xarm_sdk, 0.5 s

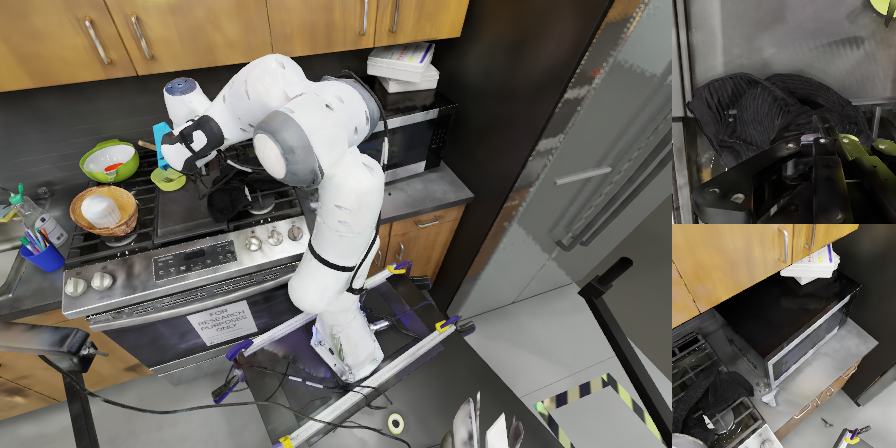R -149 554 399, -2 34 -94, 22 92 33, 0. Camera -222 -354 1039, 36 57 -74, 85 -53 0
arm.set_servo_cartesian([-148.5, 554.3, 398.6, 160.5, -5.1, 168.5])
arm.set_gripper_position(0)

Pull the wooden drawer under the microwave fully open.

arm.set_servo_cartesian([86.6, 464.1, 377.0, 169.5, -10.0, 133.9])
arm.set_gripper_position(6)
